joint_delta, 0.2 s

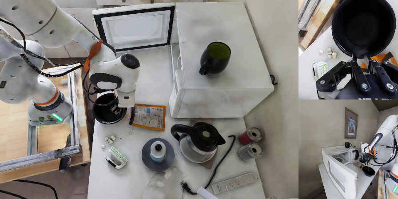R joints -19 -4 2 -158 -12 142 43, 307 -112 108, -25 -5 -97, 74 63 -23, 25. Camera 357 -515 960, 11 45 -89, 97 -24 0

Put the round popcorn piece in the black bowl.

R463513447496556524356501
